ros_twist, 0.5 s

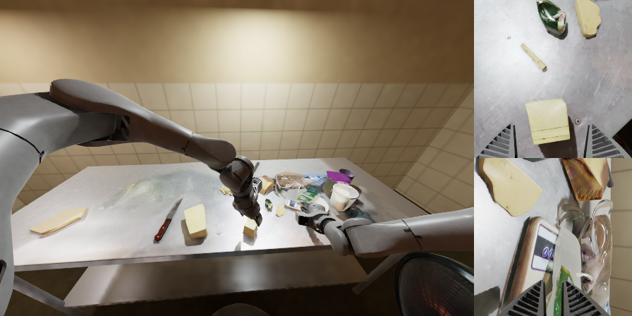R 549 -353 62, 85 -10 -51, 51 -6 86, 17. L 439 -53 115, 25 -19 -95, -62 -79 0, 74. Base. Camera 47 24 658, 86 -3 -50, -3 -100 0

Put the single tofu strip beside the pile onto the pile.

right_twist: {linear: {x: 0.031, y: -0.014, z: 0.000}, angular: {x: 0.00, y: -0.07, z: 0.00}}
right_gripper: {position: 0.035}
left_twist: {linear: {x: 0.008, y: -0.002, z: -0.021}, angular: {x: 0.02, y: 0.03, z: 0.11}}
left_gripper: {position: 0.075}
cmd_vel: {linear: {x: 0.000, y: 0.000}, angular: {z: 0.000}}
